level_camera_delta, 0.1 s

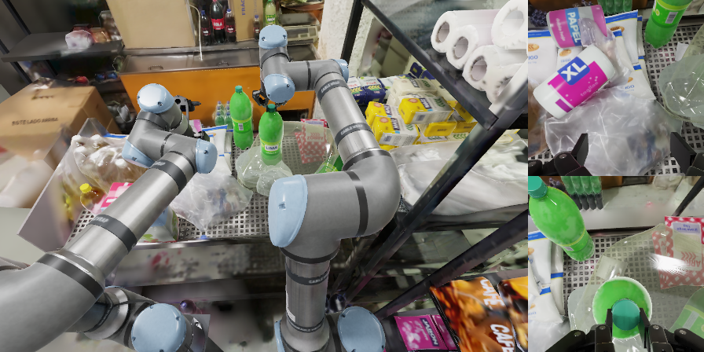R 19 566 822, 0 94 34, 100 0 -1, 30. L -266 617 668, 0 91 42, 100 0 -1, 87. Camera 940, -1 76 65, 100 2 0

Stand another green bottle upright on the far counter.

R475499502500500500470 L500500500500500500501
